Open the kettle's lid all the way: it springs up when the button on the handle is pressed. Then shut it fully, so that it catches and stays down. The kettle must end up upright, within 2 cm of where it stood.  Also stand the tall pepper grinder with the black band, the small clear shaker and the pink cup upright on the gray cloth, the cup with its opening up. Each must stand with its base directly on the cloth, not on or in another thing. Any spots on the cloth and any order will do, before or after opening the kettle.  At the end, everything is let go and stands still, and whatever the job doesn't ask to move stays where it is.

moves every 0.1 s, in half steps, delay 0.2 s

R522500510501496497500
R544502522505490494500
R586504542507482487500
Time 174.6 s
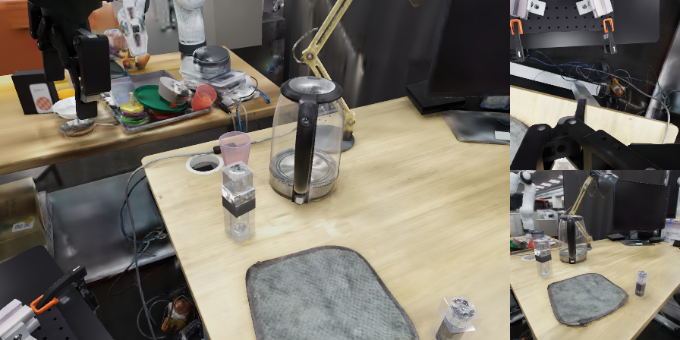C535 R440548356476597506434479572088e371477270

R622504556508474485500
R648504567509468482500
R659504574507464481500
R664504577507464481500
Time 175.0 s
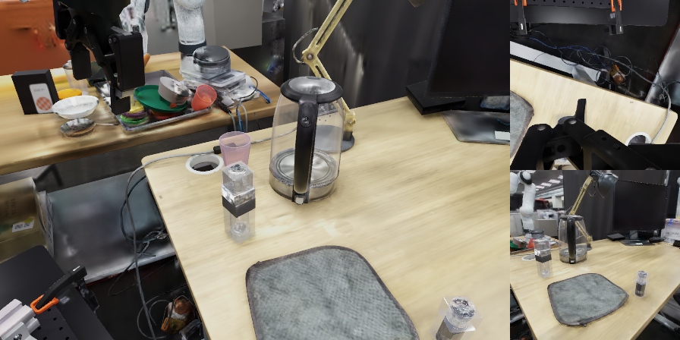C535 R452549362483598511426480564088e376473274

R665504579506464479500
R665502579508464479500
R665502579507462477500
R664500577507462477500
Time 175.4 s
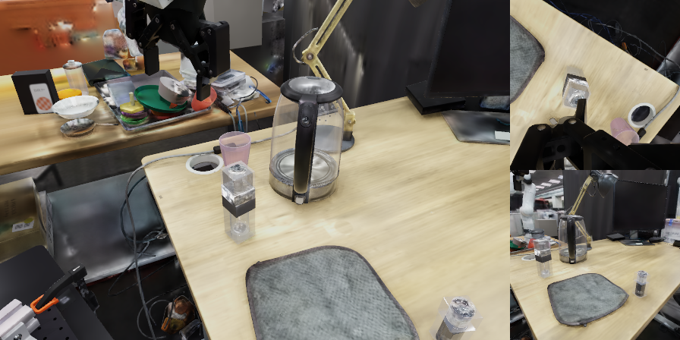C535 R475550373491598515415484550088e391465286

R664500577507464477500
R660500578508464479500
R659500581511466480500
R634500574510470484500
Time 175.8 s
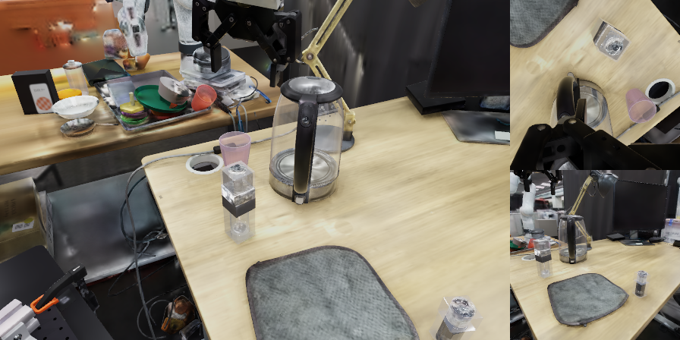C535 R501551384501598519405494532088e406462301

R612498564509476487500
R571496547506484492500
R539492532505490494500
R517488520505494496500
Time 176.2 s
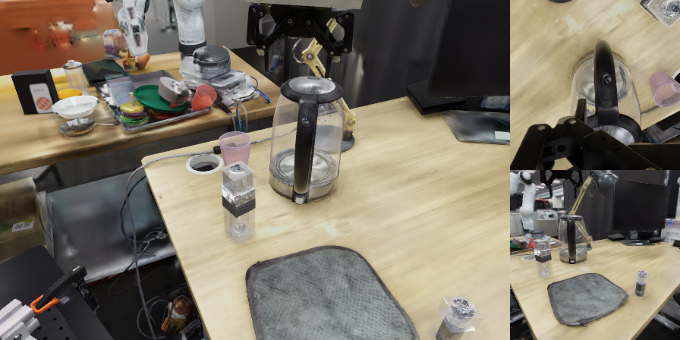C535 R516553391504598522402500521088e415463311

R507486515506496498500
R504486511506496500500
R503488510506496500500
R502490508
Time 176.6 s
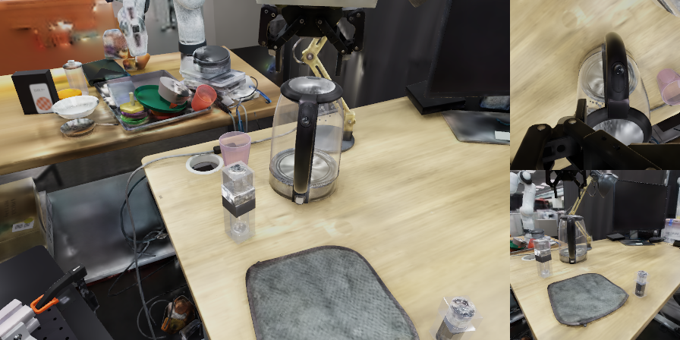C535 R517552393505597523402500520088e416463313

R501494504
R499498503
hold
hold
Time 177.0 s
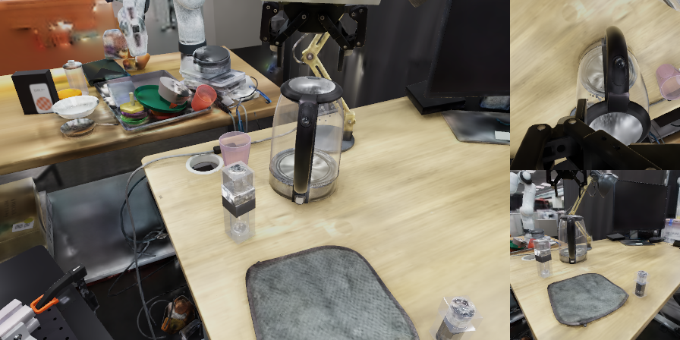C535 R518551394505597524402500519088e417463313

hold
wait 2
R503530503500500500460
R507558508500500500460
R509580510498500501460
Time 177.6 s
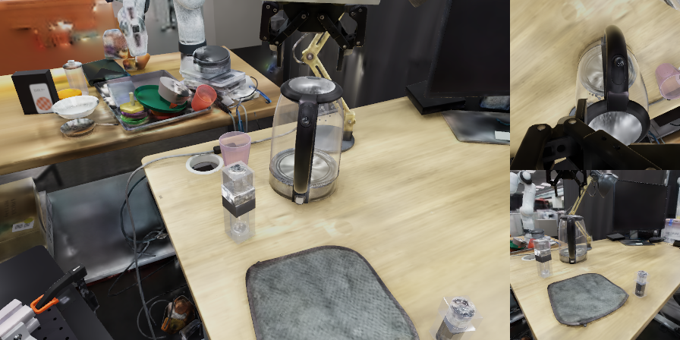C535 R518552394504597525402500519079e417464314

R512592511497500499460
R511578509497500499460
R508560506499500498460
R503542501499500498466
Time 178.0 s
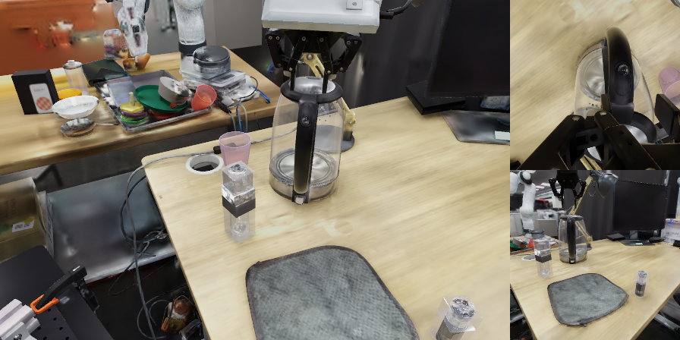C535 R519564395504597524402499519026e420465318

R500534500499500498482
R497530499500500500493
R497532499
R497536499
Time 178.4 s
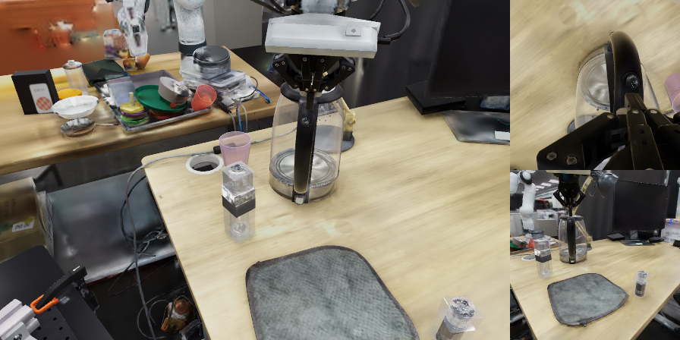C535 R519568395504597524402500518000e421465320

R499538498
R499532498
R499526496
R499496498
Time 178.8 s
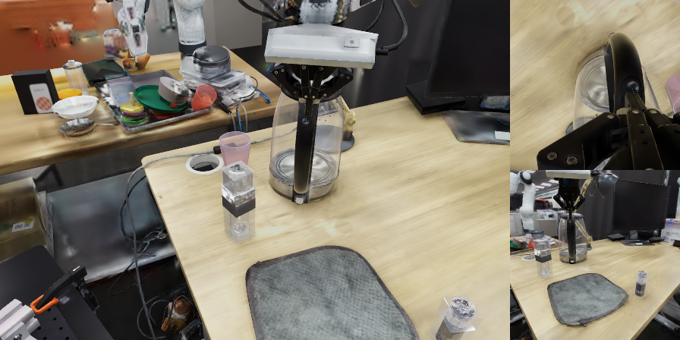C535 R519570396504597524402499518000e422466321

R497466499
R500422515
R503382529
R503374537
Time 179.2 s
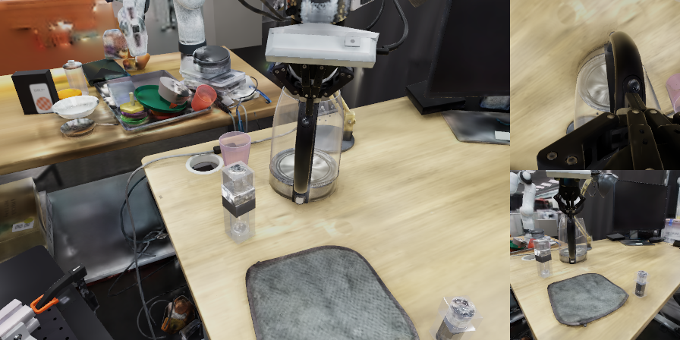C535 R520565397504597526402499517000e421465320

R505382538495504497500
R503428522493506498500
R502468508491506499500
R500494494491506499500
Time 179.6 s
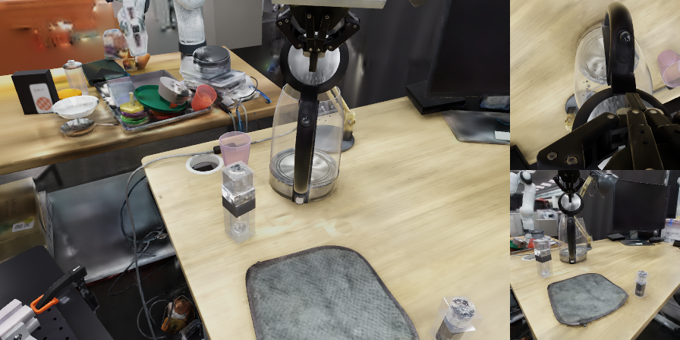C535 R521549404504596528401499516000e420465319

R503506489491506499500
R503506489491506499500
R503506489491506499500
R501506491492504500500
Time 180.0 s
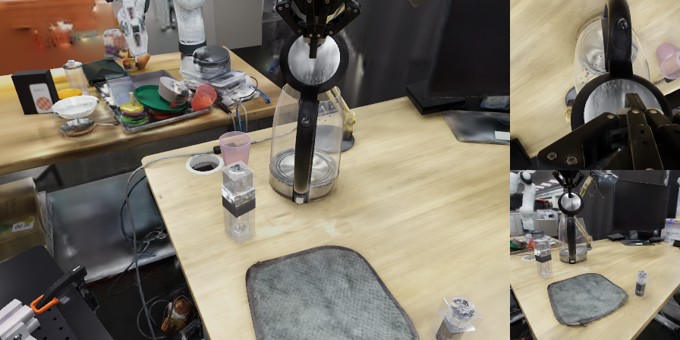C535 R521548404504596528401499517000e420465319

R500504494494504500500
R501502497
R504500499
R504500499
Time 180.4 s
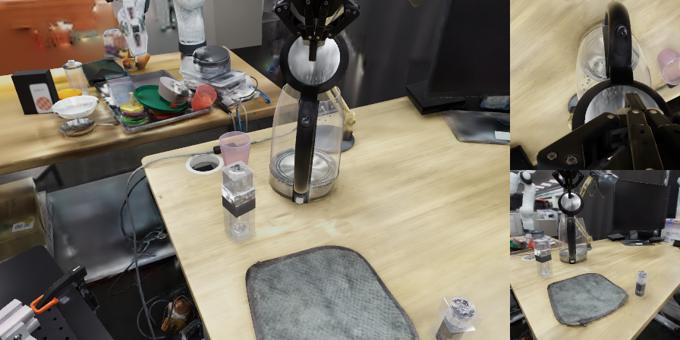C535 R520549403505597524402500519000e420465319

R504498499
R504498499
hold
hold
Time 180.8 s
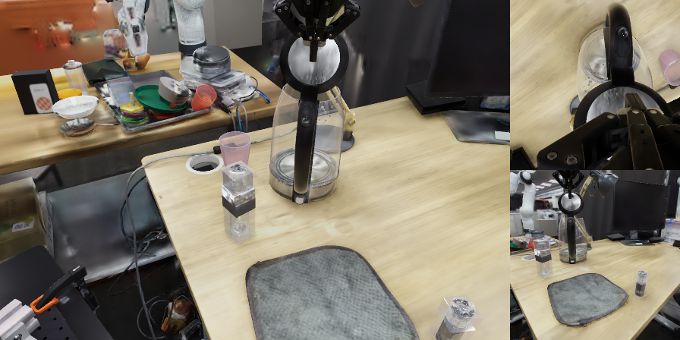C535 R521549403505597524402500519000e420465320

hold
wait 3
R505496530
R512492559
R512492559
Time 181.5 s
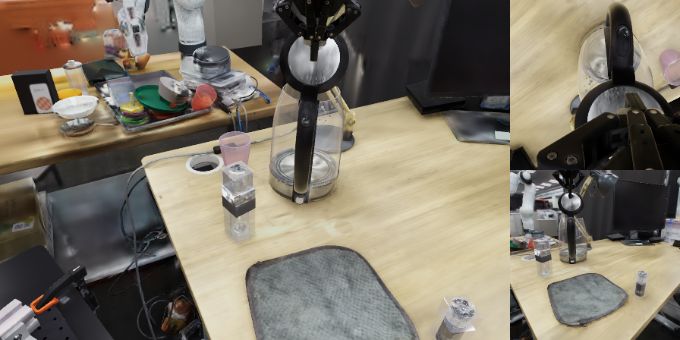C535 R521548404505597524402500519000e421466321

R515500577
R518508585
R516510585
R516520591
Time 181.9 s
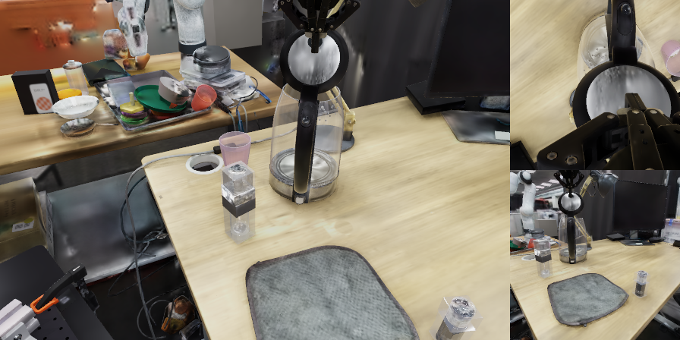C535 R523548412506597523402501518000e424467326

R517530595
R515532588505502503500
R512548578506502505500
R509562569508502504500
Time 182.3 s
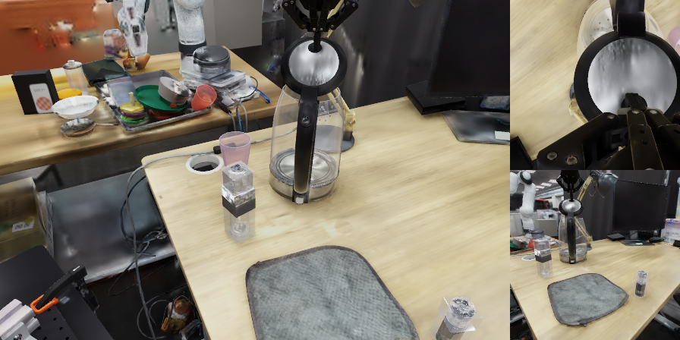C535 R525553425506598521402502518000e429472335

R507564548508502504500
R504560534509502501500
R501546523509502501500
R498534515509502501500
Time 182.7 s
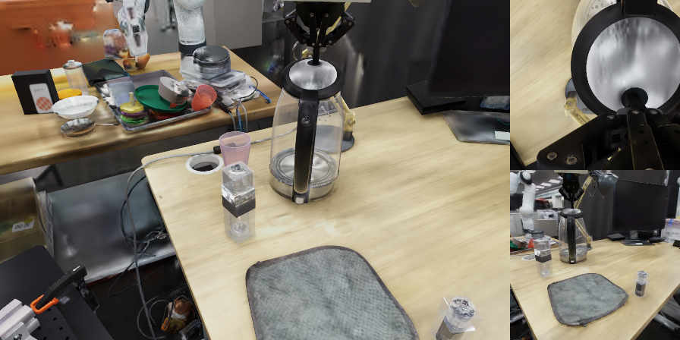C535 R526562430505598520402501518000e432476340

R495536510509500501500
R494546506509500501500
R493552504506500500500
R492554502506500500500
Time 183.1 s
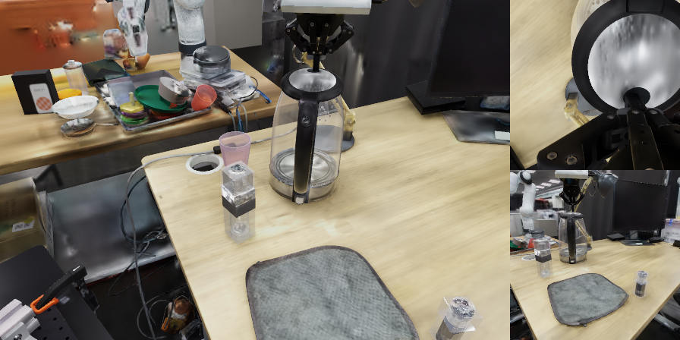C535 R527564431505598522402501519000e433477341

R492554500505498503500
R492544500505498503500
R491540499505498503500
R500500500500500500500
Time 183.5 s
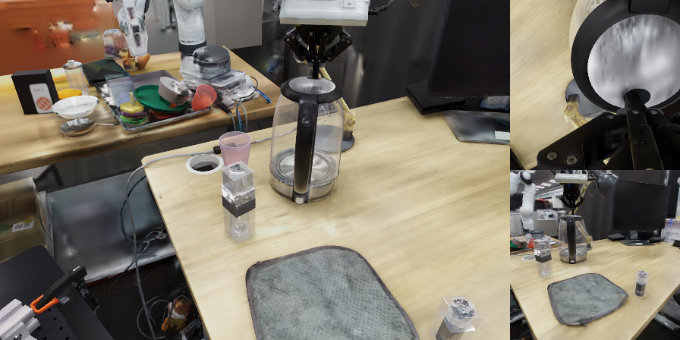C535 R527567431506597522402502519000e434477342

hold
hold
hold
R490470501498506501500
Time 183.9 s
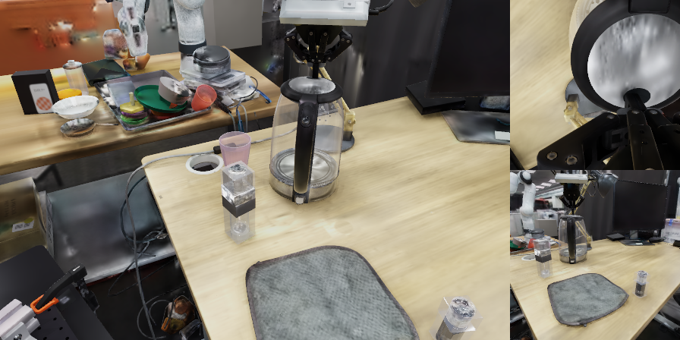C535 R527567431506597522402501519000e434477341

R478438503496512501500
R433428506492534507500
R390428511488554510500
R357450511485568511540
R341472507485574511540
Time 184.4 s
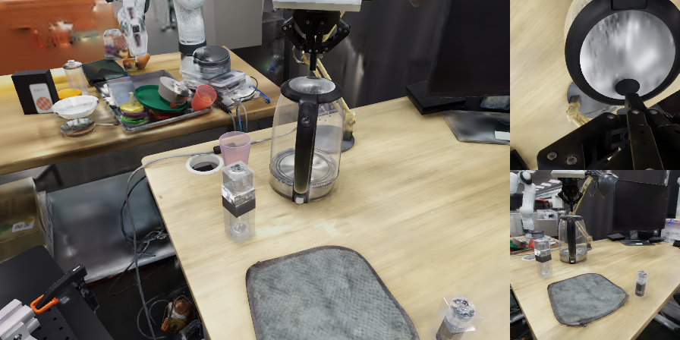C535 R522560432505598517406500533000e431476341

R341516501485574513540
R347550493485574513540
R376596486486562510540
R400628483488550510540
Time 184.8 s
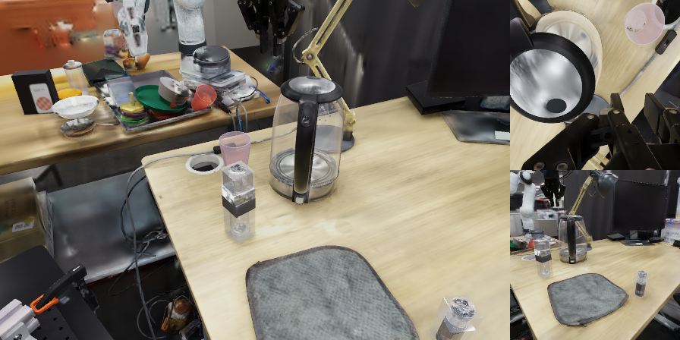C535 R499559437504600506425499566041e424473340

R436654482494532506534
R465668488499520503521
R483658493502512499507
R489640497503508501500
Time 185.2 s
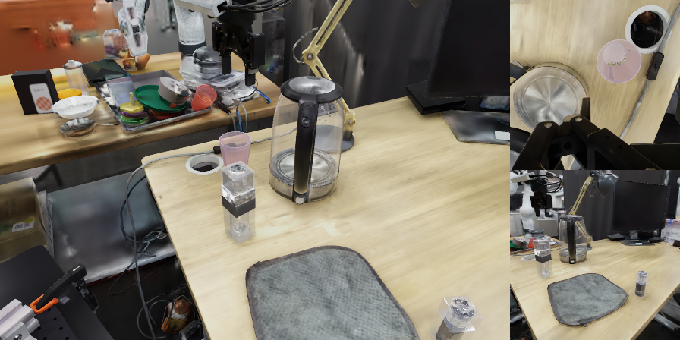C535 R487582435501600498441502580088e422475344

R488588502505506503500
R489542505507504502500
R487508506508504504500
R487492506509504503500
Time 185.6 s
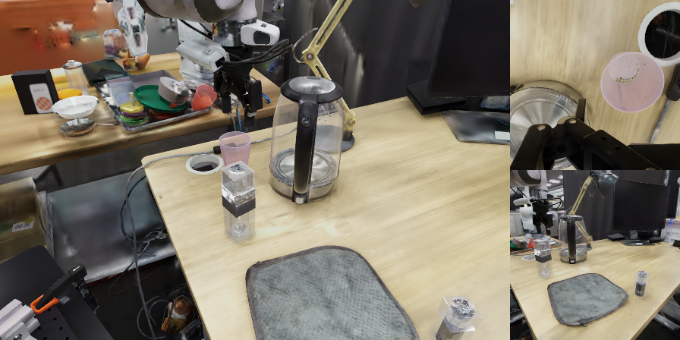C535 R487598434502600496441504581088e424478349

R487488504509504503500
R487488504509504503500
R487490500507504502500
R488494495
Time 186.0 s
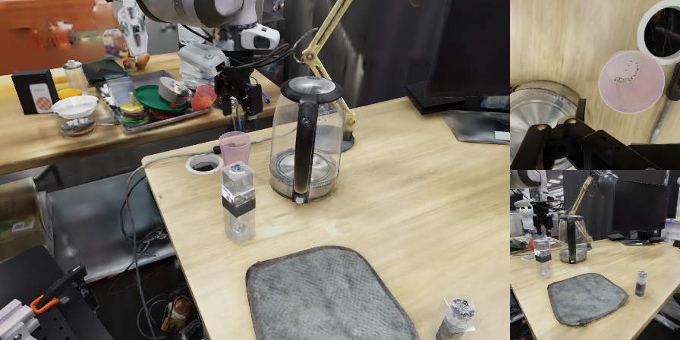C535 R487597435501600499443502582088e424478349

R489498493
R492502494
R495502497
hold
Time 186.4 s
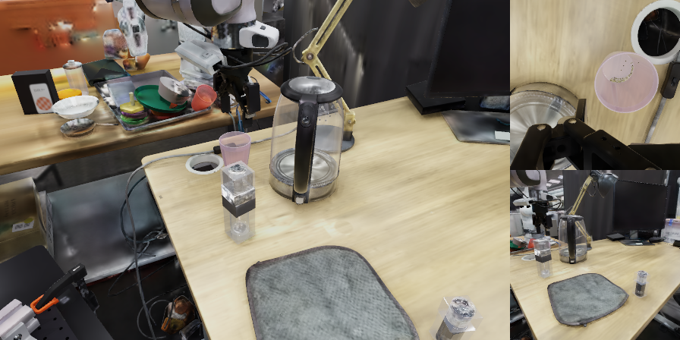C535 R486596435500600500444500583088e423477348

hold
R503500503
R505500503
R505500503
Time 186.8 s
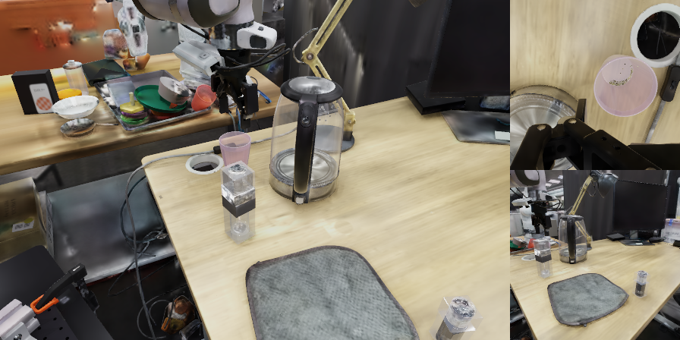C535 R485596435501600500443500582088e423477348

R505500503
R505500503
R505500503
R505500503
R503500503
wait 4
R502504499
R502504499
R503538501499498503500
R503570503
R504590505
R506596506
R504586505
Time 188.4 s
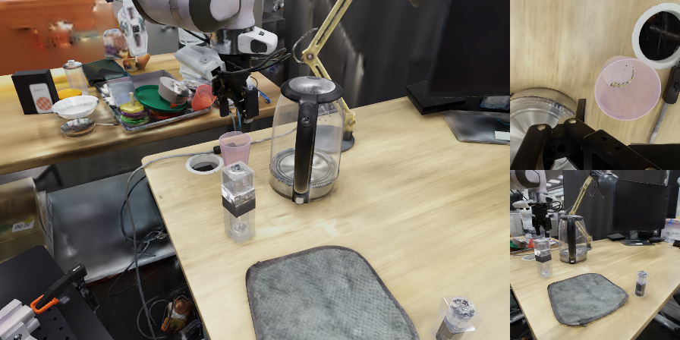C535 R485604434500600499444501583088e424480351

R502572506
R500542506
R500518506
R500502506503496501460
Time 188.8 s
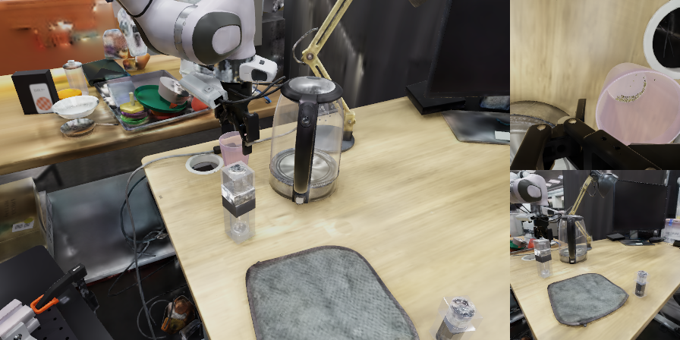C535 R486615434500600498444502583088e426484356

R502496506503496503460
R499496504503496503460
R498498501503498503460
R499498498501500502460
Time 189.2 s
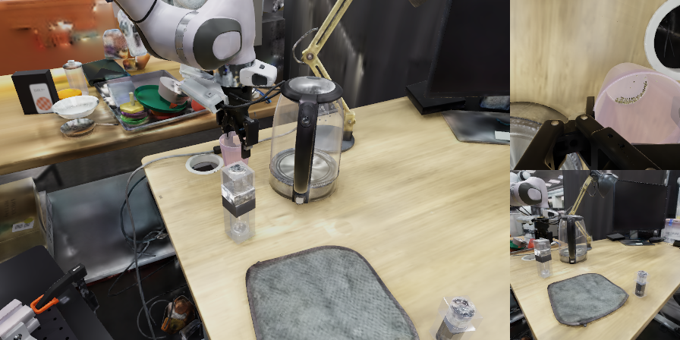C535 R486616435500600499443501582074e427485357

R497498499500500500460
hold
hold
hold
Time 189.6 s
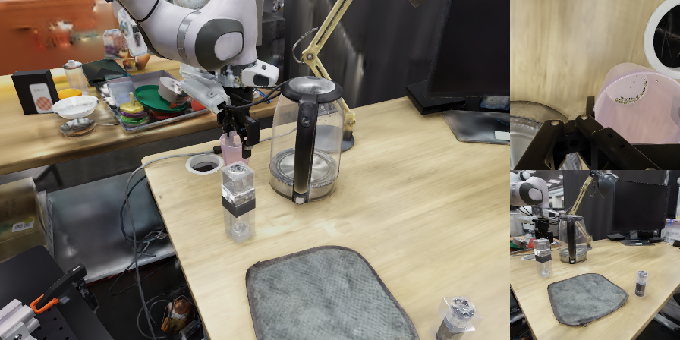C535 R486616435499600500443500582074e427484355

hold
R499454496
R500410494
R503360482
R507326469
R513314441
R518320421
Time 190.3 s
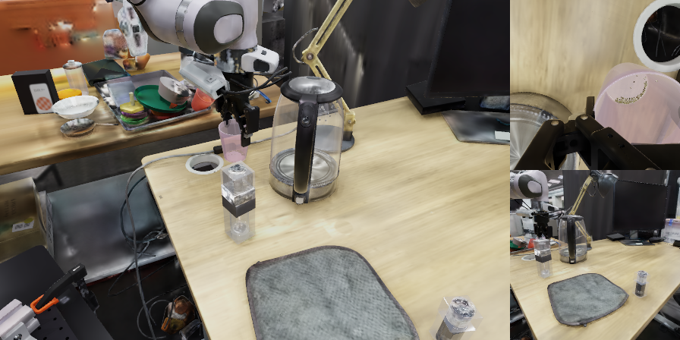C535 R486598435498600501442498582074e424478348

R525344392
R529366370
R533402343
R534424326
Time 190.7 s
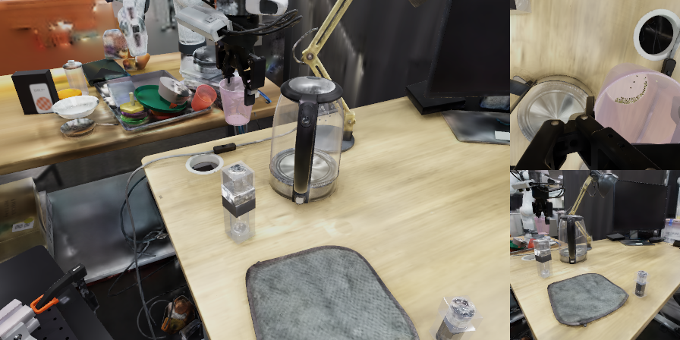C535 R490573423498600501443498582074e420469334

R534454313
R535472307
R532484306
R531490308
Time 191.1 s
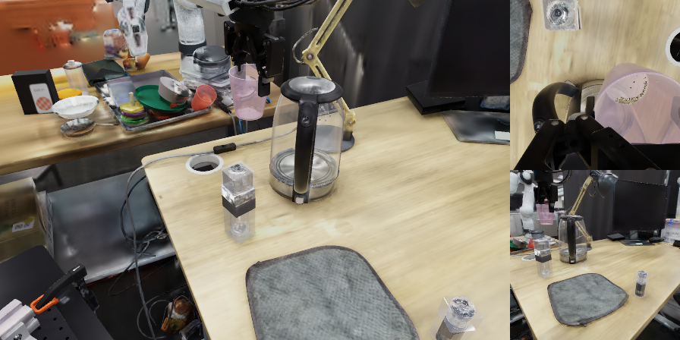C535 R496565402499600501443499582074e416465320

R529494311
R531498315
R530518319
R531536323
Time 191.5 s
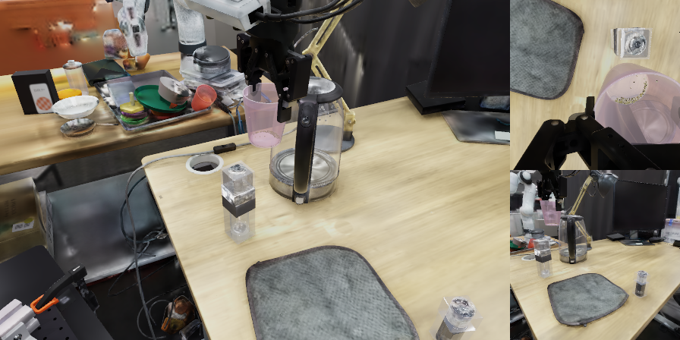C535 R504564371498600500443499582074e412462305

R529572342
R527600358
R520630387
R518652409
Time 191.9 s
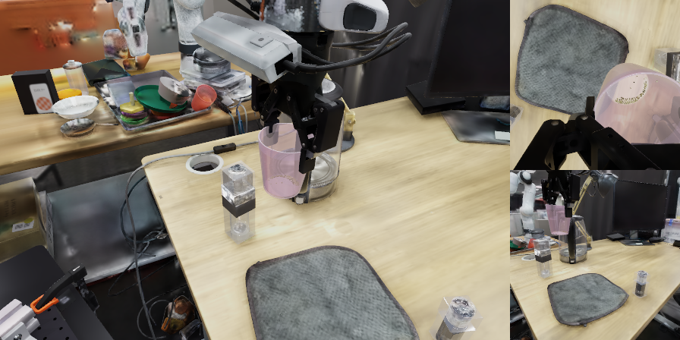C535 R508574347498600501443498582074e411462300

R516666436495498497490
R516674455493498498490
R515648474494500500490
R516620485494500500490
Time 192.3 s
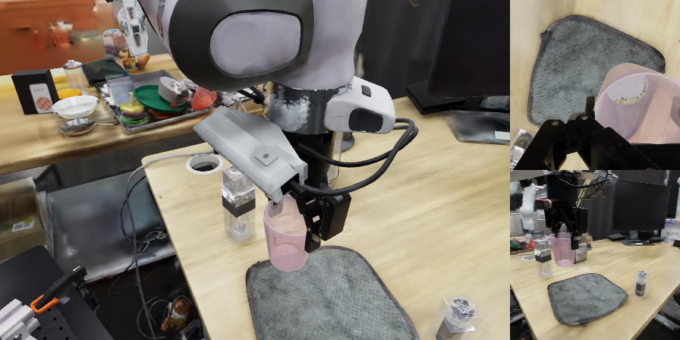C535 R508594338499600502442498582074e416463304

R516588491
R514564498
R513536502
R514516504
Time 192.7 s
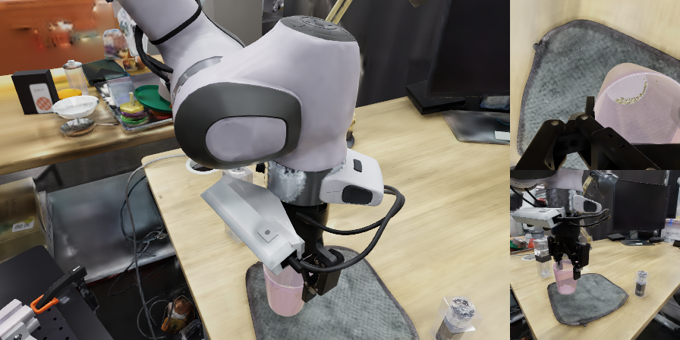C535 R509610336498600500442499582074e425465315

R514504504
R514500504
R511500501
R506504500
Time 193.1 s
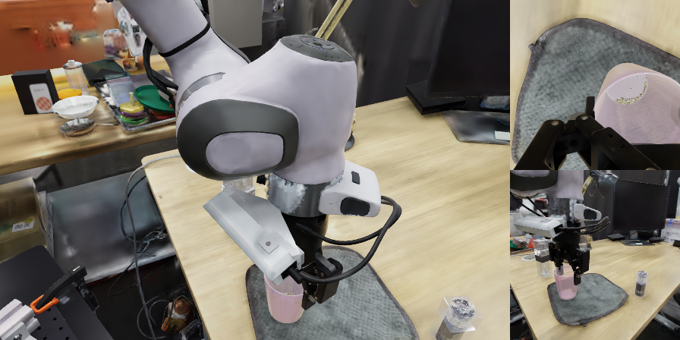C535 R510612336499600500442499582074e427467318

R504504499
R501504497
hold
hold
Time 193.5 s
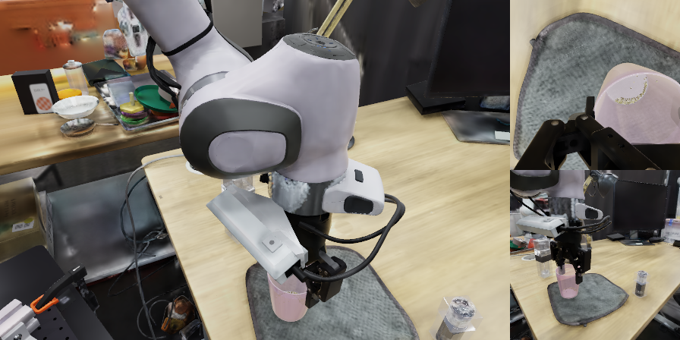C535 R510612336499600500442500582074e428467319

hold
hold
hold
hold
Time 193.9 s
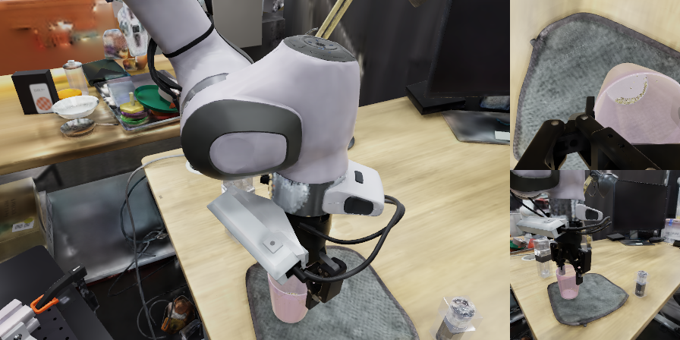C535 R510612336499600499442500582074e428467319

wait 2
R498508501
R498516501
R498518501500500500515
R498516501498500501515
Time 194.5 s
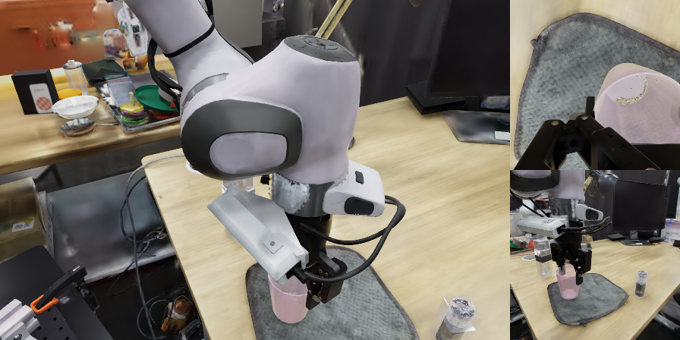C535 R511613336499600500443500582074e428467320

R498506501498500501515
R499496503500500500510
R499456504
R499418503
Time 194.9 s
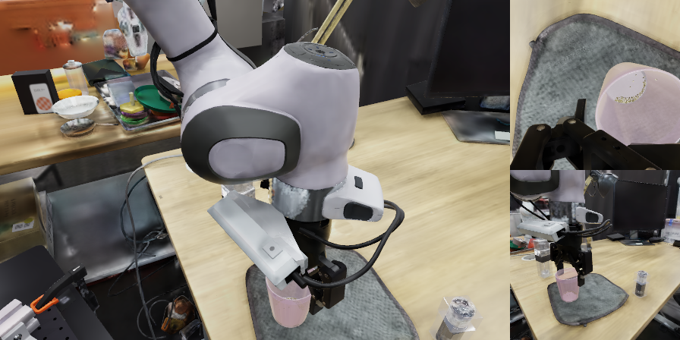C535 R511614336499600500442500582088e428467319

R487372519
R473338535
R449340572502502499500
R433358600
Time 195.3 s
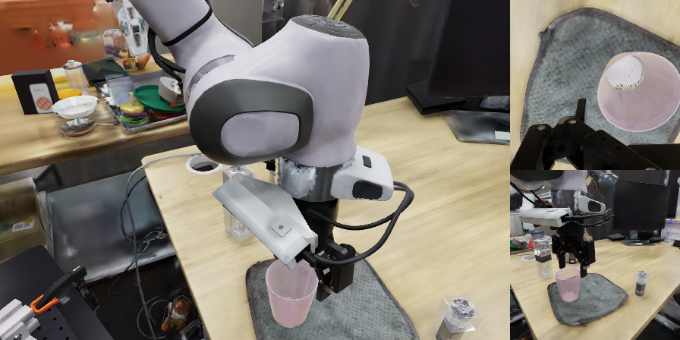C535 R511599340499600499442500581088e421465312

R419398623499500498500
R414434635496498499500
R419460636493498498500
R422474635491500499500
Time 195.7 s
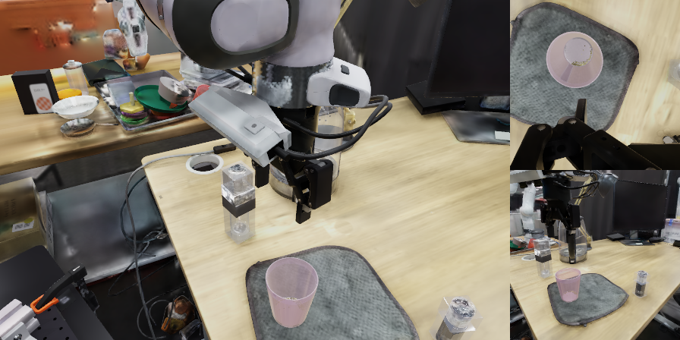C535 R502584358499600503440497580088e413462304

R435478616493500498500
R447482600494502500500
R470488559494504500500
R489496526494506502500
